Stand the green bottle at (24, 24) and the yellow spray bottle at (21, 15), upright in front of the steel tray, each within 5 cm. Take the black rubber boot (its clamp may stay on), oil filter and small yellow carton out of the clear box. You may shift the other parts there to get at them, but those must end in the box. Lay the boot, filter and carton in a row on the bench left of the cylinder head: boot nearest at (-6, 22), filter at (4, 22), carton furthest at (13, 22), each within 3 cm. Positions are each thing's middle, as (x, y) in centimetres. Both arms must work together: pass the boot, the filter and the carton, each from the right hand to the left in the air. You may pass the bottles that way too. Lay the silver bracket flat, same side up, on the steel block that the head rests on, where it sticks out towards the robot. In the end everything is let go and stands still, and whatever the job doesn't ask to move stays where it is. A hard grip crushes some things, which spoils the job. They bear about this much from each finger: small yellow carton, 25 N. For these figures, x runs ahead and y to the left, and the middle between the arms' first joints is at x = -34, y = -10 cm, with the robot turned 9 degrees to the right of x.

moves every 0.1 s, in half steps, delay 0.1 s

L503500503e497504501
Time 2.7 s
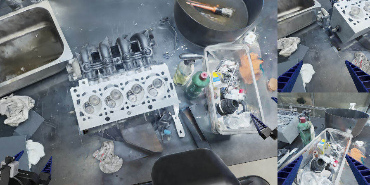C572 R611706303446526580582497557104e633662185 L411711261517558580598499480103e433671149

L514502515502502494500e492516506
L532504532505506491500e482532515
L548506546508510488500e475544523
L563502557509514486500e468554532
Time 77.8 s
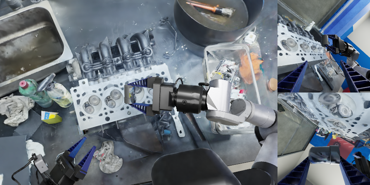C572 R486689305406529519500554416064e614696280 L461691269556492583554427457080e426660155

R374506348515462494490e377500554
R399508354515466492490e387490540
R424510375513474494490e404486529
R450510405512480496490e431486517
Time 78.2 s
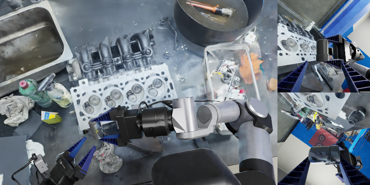C572 R462690275405531498522561424064e591697290 L461691269556492583554427457080e426660155

R472508440509488497490e457490509
R489504477505496497490e482494504
R498504493
hold
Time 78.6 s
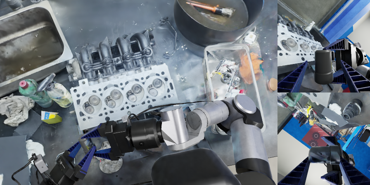C572 R457691265406533493528564428064e583696292 L461691269556492583554427457080e426660155

hold
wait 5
L499500502500500500460
L501502504500500500460
L501502503500500500460
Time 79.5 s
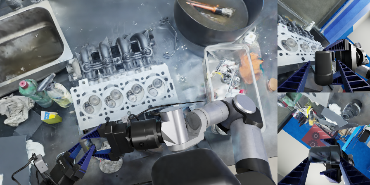C572 R457691265406533493528564429064e583696292 L461691269556492583554428457057e426660155

L499502502500500500476
L500500500500500500485
L500500500500500500485
R502498501500500500540 L500500500500500500485
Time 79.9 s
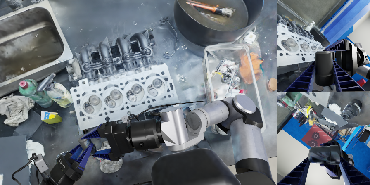C572 R456691265406533493528564429064e583696292 L461692270556493583554428457039e425660156

R504498501500500500540
R504498501498500499530
R501500503498500499510
hold
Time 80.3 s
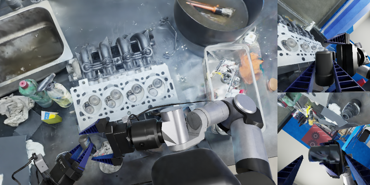C572 R457691264406534492529564429103e583696292 L461692270556493583554428457039e425660156

hold
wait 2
L494504504499498502490e497498503
L480516515495494509490e493488508
L459534526490488518490e486474516
